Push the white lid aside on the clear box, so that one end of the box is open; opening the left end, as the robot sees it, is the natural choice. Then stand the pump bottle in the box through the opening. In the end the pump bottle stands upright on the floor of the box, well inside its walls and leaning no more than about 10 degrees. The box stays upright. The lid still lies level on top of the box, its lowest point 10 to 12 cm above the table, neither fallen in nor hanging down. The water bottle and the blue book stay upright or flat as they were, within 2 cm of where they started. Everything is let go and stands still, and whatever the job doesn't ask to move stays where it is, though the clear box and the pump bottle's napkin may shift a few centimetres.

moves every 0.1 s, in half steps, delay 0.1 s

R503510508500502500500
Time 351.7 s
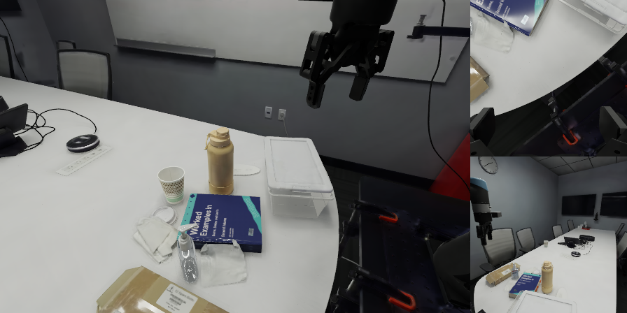C534 R541530338500600500591500543085

R505518516500506500500
R514546539500514500500
R520566557499518498500
R528590574499524498500
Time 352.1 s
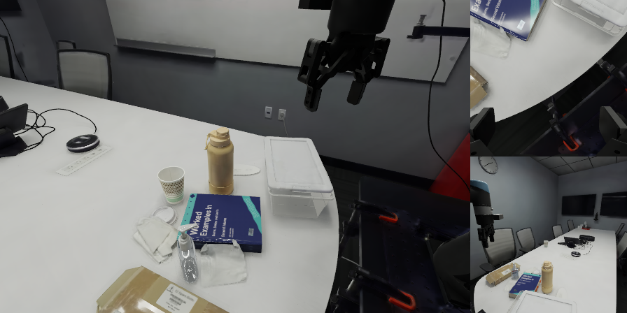C534 R543535343499600501593500538085

R530596580499526498500
R529606578499530498500
R528610574499532498500
R525618564499532498500
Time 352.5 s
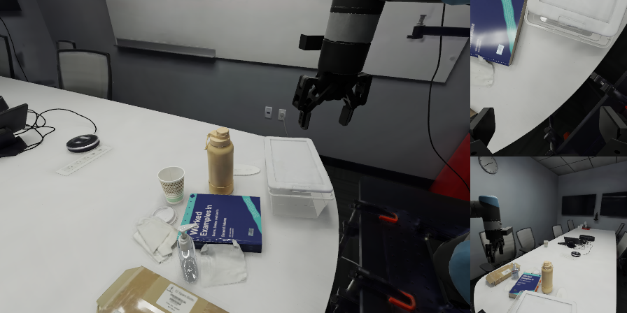C534 R547552358500600501598500521085

R526622558497532500500
R520626547497528500500
R517626540497526500500
R512610526499518498500
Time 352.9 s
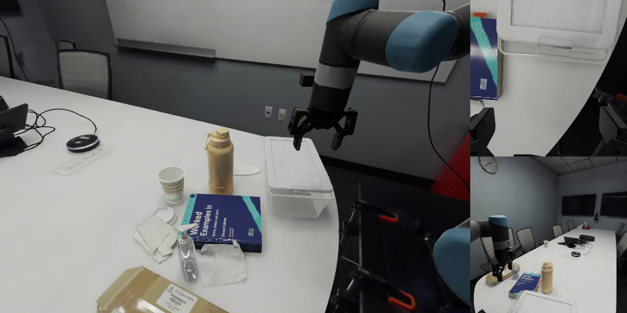C534 R551574368500600500600500502085

R510594517499514498500
R508564507499508498500
R507546502
R504520499
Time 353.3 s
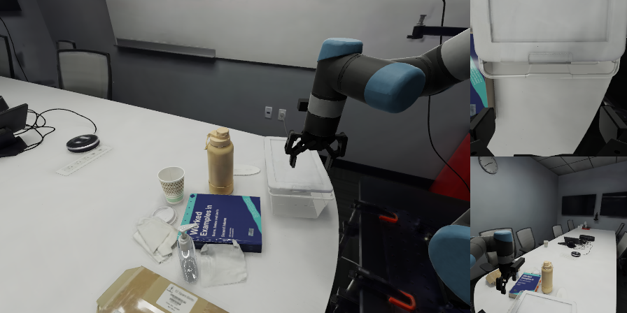C534 R552589372500600501600500494085

R505512496
R504504495
R502504496
R502504496
R503502498
hold
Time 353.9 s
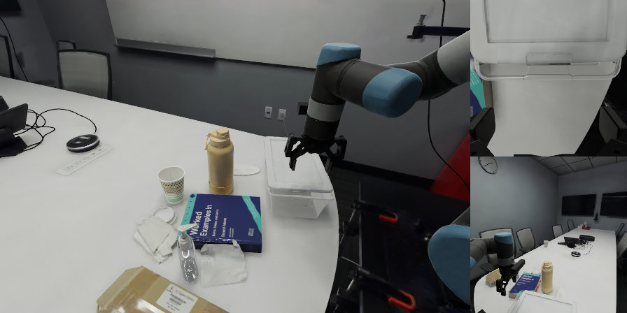C534 R552591372501600500600499494085

hold
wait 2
R499514498
R500528497
R502564496
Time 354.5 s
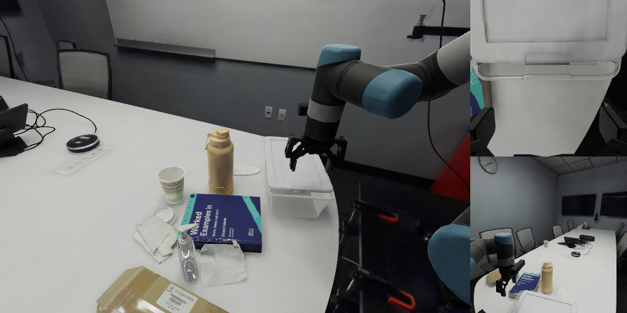C534 R553592372501600500600499494085

R504588495
R504598495
R502590496
R503570500
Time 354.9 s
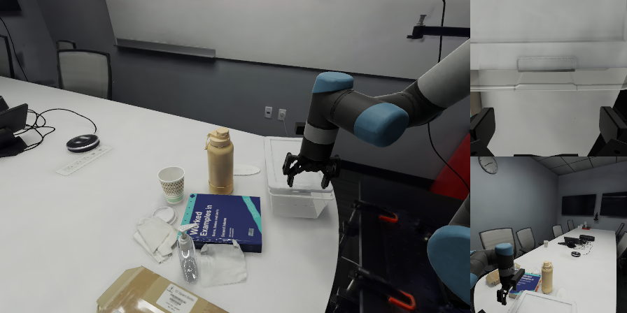C534 R553606371501600500600499494085

R502556503
R503532518
R503520530
R503508540
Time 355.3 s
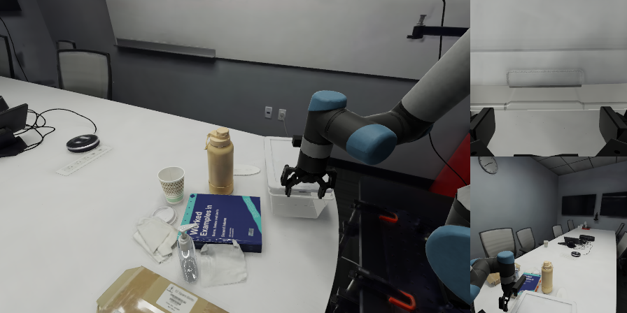C534 R553615373501600500600499494085

R504504542
R504502552
R505502564
R505502571
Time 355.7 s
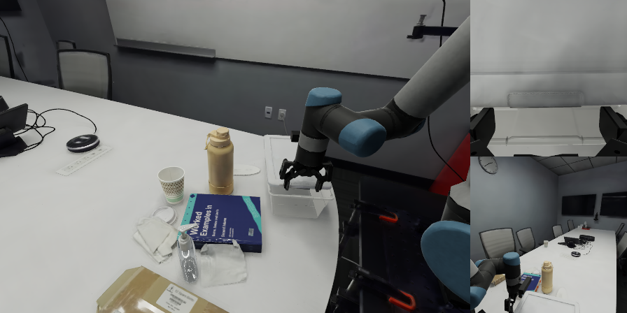C534 R554616382501600500600499494085

R505502571
R505502571
R505504571
R506502555
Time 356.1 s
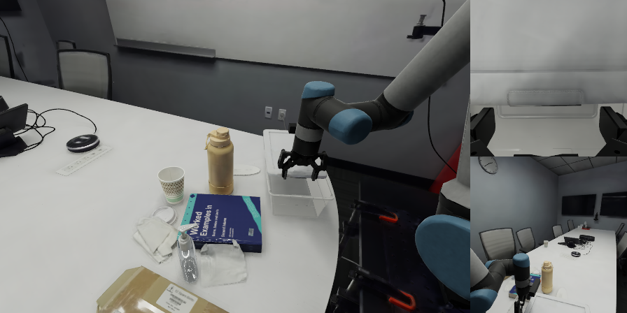C534 R554616395501600500600499494085

R504502539
R503502518
R500504507
hold
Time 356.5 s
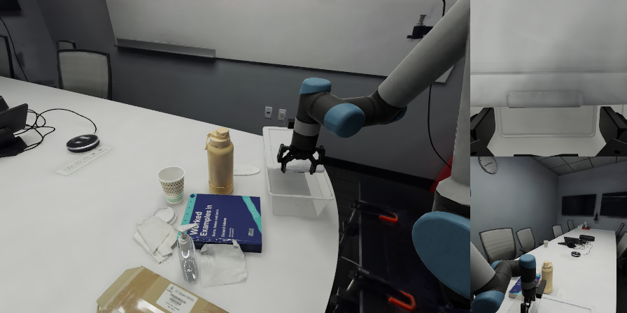C534 R555616401501600500600499494085

hold
R501488494
R499472488
R494432469
R491402454500502500500
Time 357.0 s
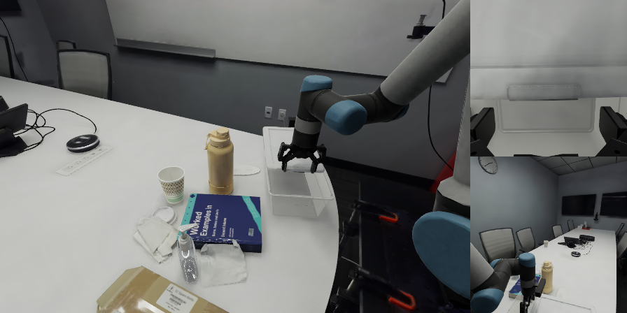C534 R555613400501600500600499494085

R473384433501510502500
R455388423501516502500
R424414412500528500500
R406438408500534500500
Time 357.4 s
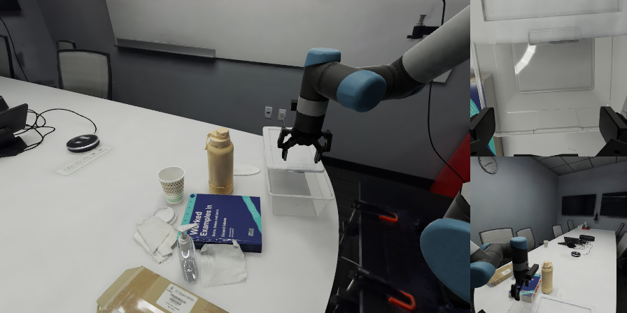C534 R550593388500600500599500486085

R386470408500546500500
R380484412501550502500
R374496414500556500500
R375498413500556500500
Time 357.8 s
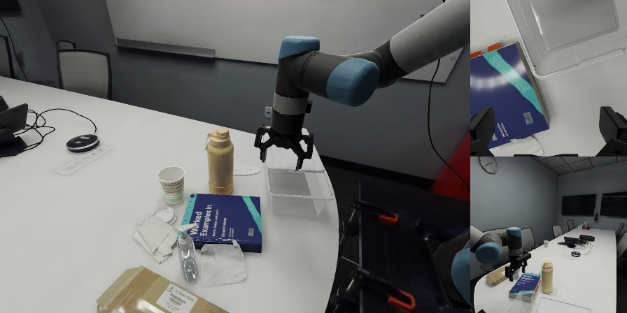C534 R529588372500600500591500458085

R375502413500558500500
R377502412500558500500
R377502412500558500500
R377500412500556500500
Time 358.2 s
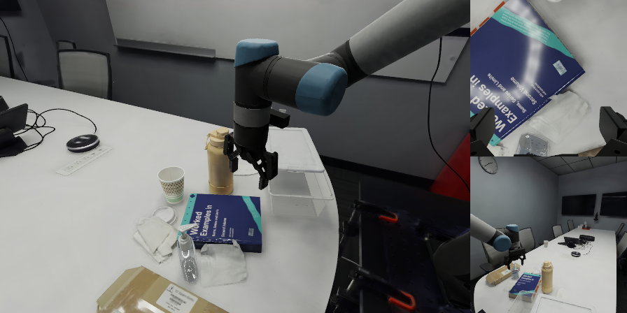C534 R507588356500600500569500428085

R375502413500550500500
R377502412500544500500
R391502421499534498500
R407502432499526498500
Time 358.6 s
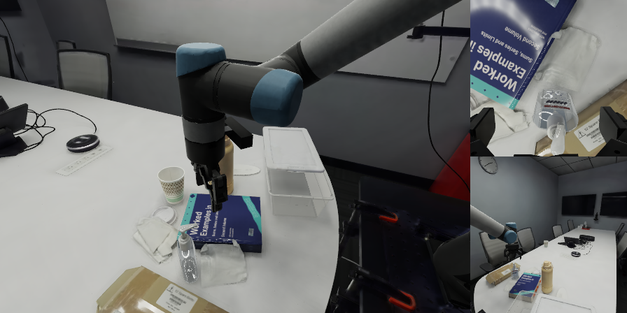C534 R484588341500600500544500410085

R437502455499514498500
R456504468500508500500
R481502484
R493502490
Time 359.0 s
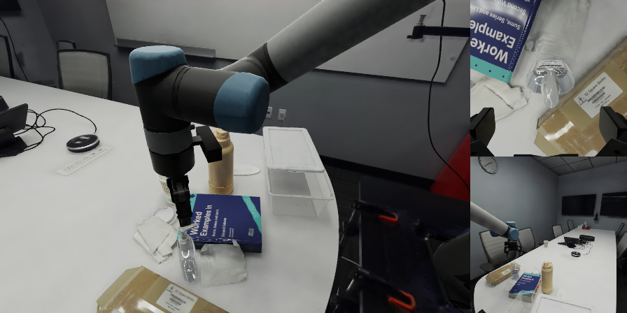C534 R473588333500600500535499406085

hold
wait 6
R500512500
R502526499
R503556498
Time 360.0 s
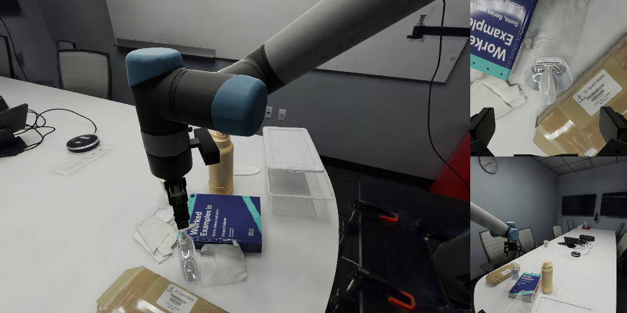C534 R472589332500600500534500406085

R506578498
R506592498500498500475
R504592499500498500475
R503574500500498500476
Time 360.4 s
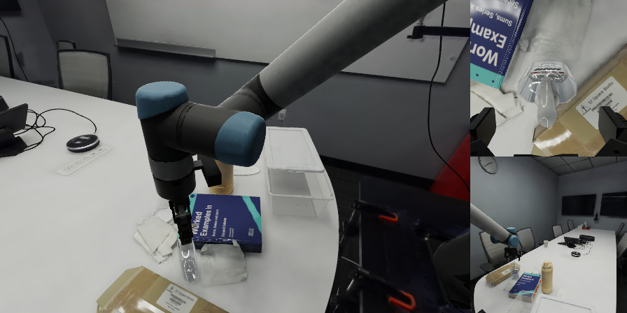C534 R473602332500600500535500406076

R503558500499500498492
R503538500
R503532500
R503518500
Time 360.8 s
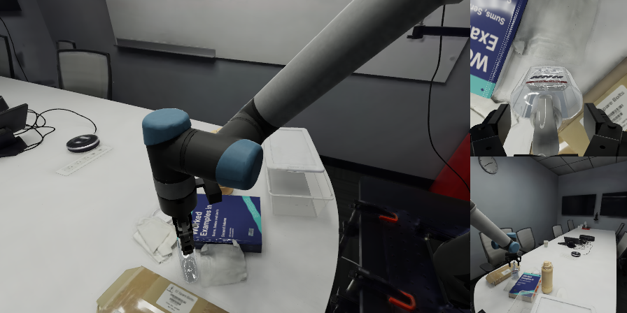C534 R473612332500600500535499406060

R503512500
R503504500
R503504500
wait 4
R501502502500500500460
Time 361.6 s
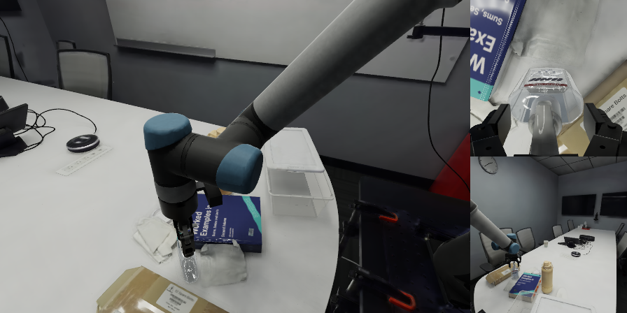C534 R473613332500600499535499406060

R500500500500500500460
R500500500500500500460
R500500500500500500460
R498500501500500500473
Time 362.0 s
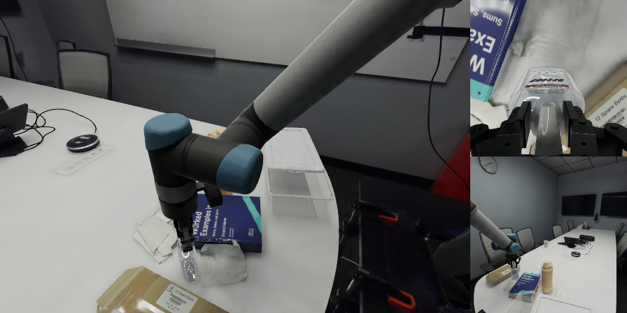C534 R473613332500600499535499406026

R498500501500500500475
R500500500500500500475
R500500500500500500475
R501486502
R502472503
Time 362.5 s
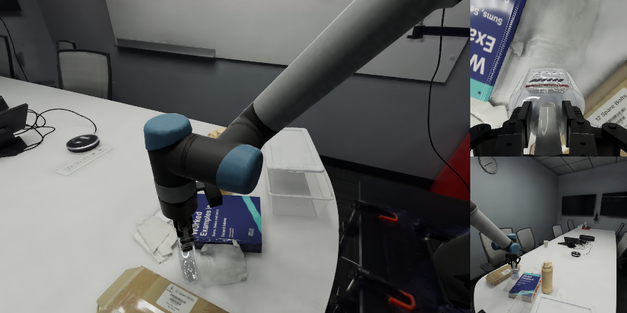C534 R473613332500600499535499406025

R506432505
R506402508
R514372515
R520364520
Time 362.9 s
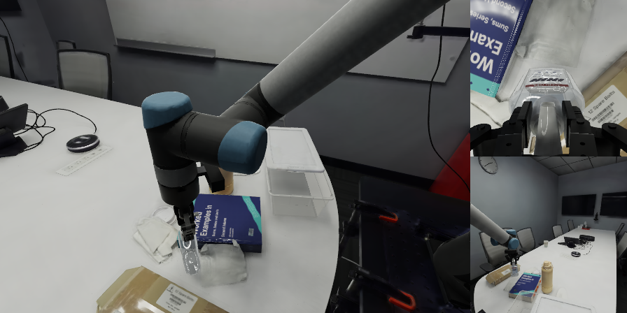C534 R475602332501600499535499406025

R543374535501494502490
R557392547501490502490
R583426565501478502490
R598448574501470502490
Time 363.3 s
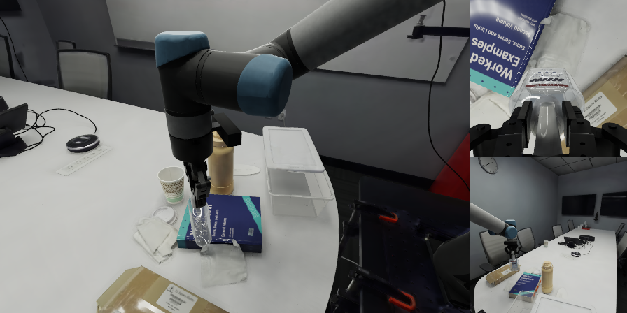C534 R484581339501600499540499408025

R611476582501456502490
R611486582501450502490
R612494584501442502490
R612492584501440502490
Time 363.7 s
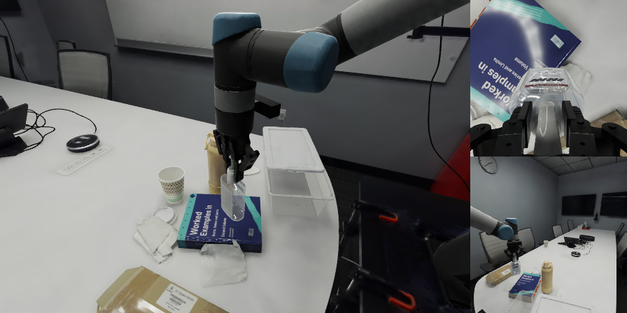C534 R503578353501600499563499423025

R612494584501438502490
R611494582500438500490
R611494582500438500490
R613494581501440502490
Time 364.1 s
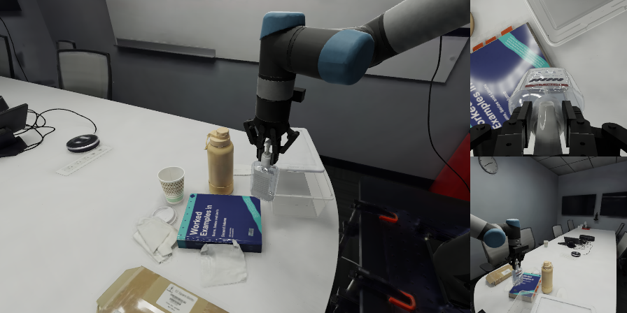C534 R524577369501600499588499453025

R613496581501448502490
R610496580501452502490
R594496569500464500490
R581496559500470500490
